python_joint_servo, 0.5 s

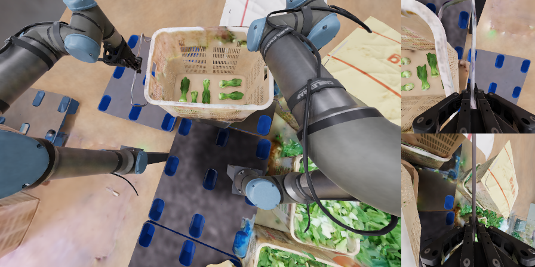R joints -75 -109 -88 -83 56 15, 629 -509 757, 3 -58 -81, 6 -81 58, 9. L joints 277 -94 -105 -71 91 184, 513 324 744, -2 4 -100, -6 100 4, 10. Camera 130 -143 1295, 15 11 -98, 17 -98 -8
right.servo_j([-1.311, -1.903, -1.538, -1.444, 0.984, 0.254])
right.gripper.move(0.009)
left.servo_j([4.842, -1.634, -1.825, -1.240, 1.596, 3.211])
left.gripper.move(0.010)

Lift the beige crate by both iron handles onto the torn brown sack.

right.servo_j([-1.297, -1.913, -1.516, -1.491, 0.987, 0.324])
right.gripper.move(0.000)
left.servo_j([4.856, -1.702, -1.744, -1.242, 1.589, 3.264])
left.gripper.move(0.000)
